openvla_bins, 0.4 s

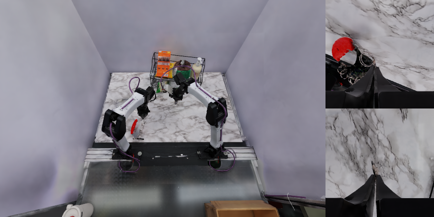R 100 -70 1001, -42 32 85, 12 -91 40, 3. L -146 61 930, -24 43 87, 90 -23 36, 2. Camera 956, 1 -49 -87

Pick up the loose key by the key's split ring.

146 133 113 112 150 150 0 148 130 113 145 153 179 0
